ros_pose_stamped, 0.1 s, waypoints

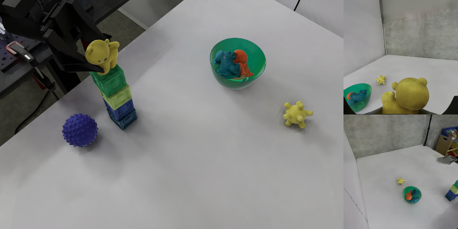R 408 -54 246, 93 36 3, 36 -93 -3, 52. Camera 752 -237 701, -31 34 -89, 75 66 0
pose: {position: {x: 0.4081, y: -0.0536, z: 0.2455}, orientation: {x: -0.687, y: -0.117, z: -0.703, w: 0.143}}
gripper: {position: 0.0523}

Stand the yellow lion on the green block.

pose: {position: {x: 0.4093, y: -0.0573, z: 0.2373}, orientation: {x: -0.695, y: -0.126, z: -0.696, w: 0.129}}
gripper: {position: 0.0249}
